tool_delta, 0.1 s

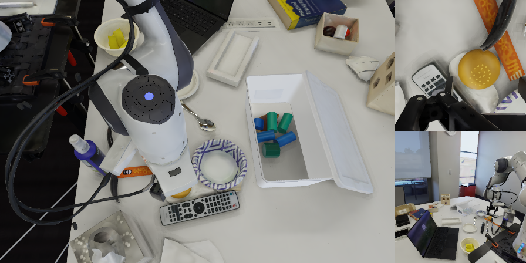R -59 612 183, 0 100 0, 37 0 93, 80. Camera 689, 0 89 45, 100 0 0

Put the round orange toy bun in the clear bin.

R497501518500500500501
